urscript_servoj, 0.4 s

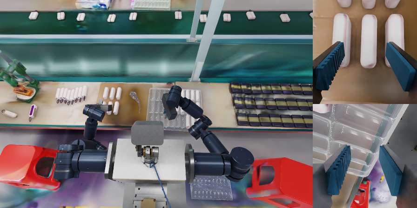R joints 158 -112 43 72 53 -118 -34, 369 -74 139, -6 17 -98, -95 -30 0, 31. L joints -104 -93 121 -135 12 121 -23, 443 381 108, 51 0 -86, 0 -100 0, 46. Camera -129 -46 1243, 47 3 -88, 3 -100 -2
servoj([2.7559, -1.9477, 0.7535, 1.2539, 0.9263, -2.0583, -0.5921]) # right
rq_move(169) # right
servoj([-1.8213, -1.6164, 2.1106, -2.3491, 0.2077, 2.1116, -0.4015]) # left
rq_move(127) # left

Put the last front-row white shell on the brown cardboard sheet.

halt
